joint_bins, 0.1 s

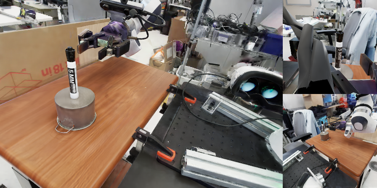R joints -39 50 26 -101 49 92 34, 535 103 155, -19 98 -7, 98 19 3, 54. Camera 254 402 315, 32 -76 -56, -87 -47 15

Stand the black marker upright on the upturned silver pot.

128 128 128 128 128 128 128 156
